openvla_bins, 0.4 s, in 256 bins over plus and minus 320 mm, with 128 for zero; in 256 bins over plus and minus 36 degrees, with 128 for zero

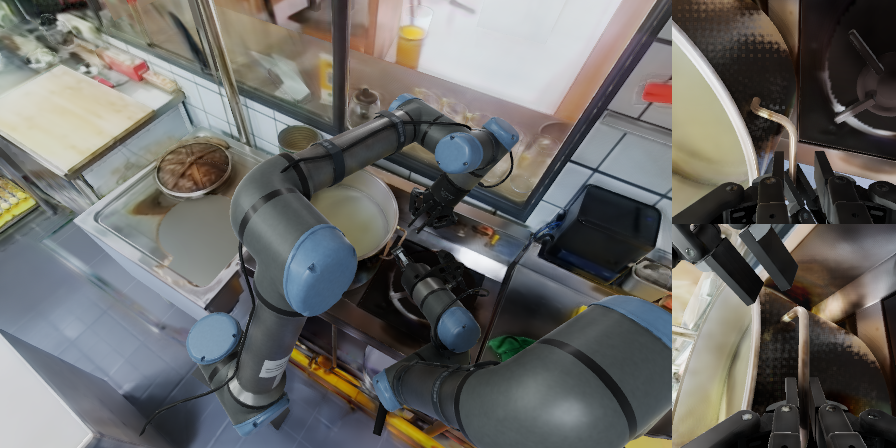R 156 70 953, -26 -46 85, 51 68 52, 9. L 207 4 942, -42 62 66, 81 58 -2, 22. Camera 1006, 0 -59 -81

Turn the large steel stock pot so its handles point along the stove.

128 128 128 128 129 129 60 124 132 132 128 128 128 63
